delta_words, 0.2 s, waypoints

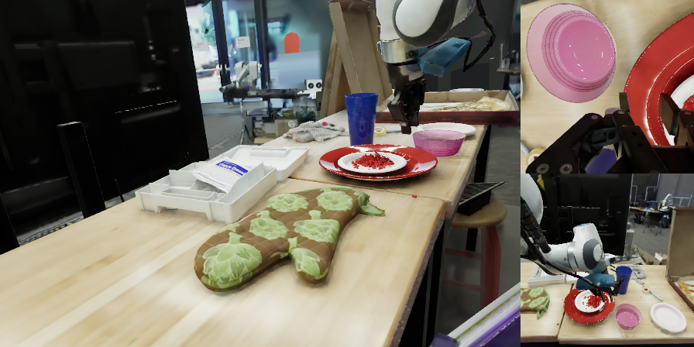R 340 182 783, 21 96 20, -71 29 -64, 35. Camera 270, -3 32 95, 100 9 0

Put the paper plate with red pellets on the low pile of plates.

R left 40 near 37 tipaway 3 ccw 4 tipright 2 close 1
